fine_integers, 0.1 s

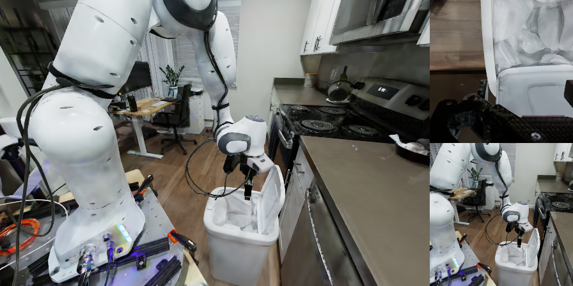R 475 -84 -123, 2 -1 -100, 79 61 0, 86. Camera 35 -416 401, 54 70 -46, 79 -61 0
47503,-8406,-12277,13767,28025,-66,8632

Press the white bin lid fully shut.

51987,-9313,-6701,13910,28224,-6,8685
